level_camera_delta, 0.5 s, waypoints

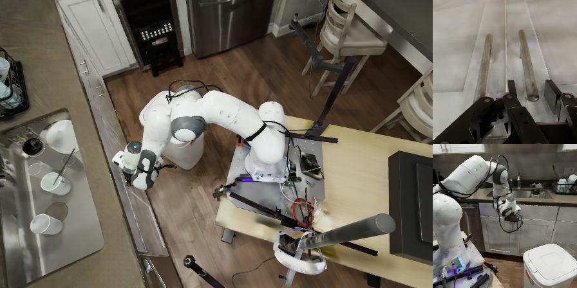R -475 1293 407, -37 92 -15, 37 0 -93, 37. Camera 1046, 0 90 44, 100 0 0

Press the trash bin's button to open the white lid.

R504507503500499499499
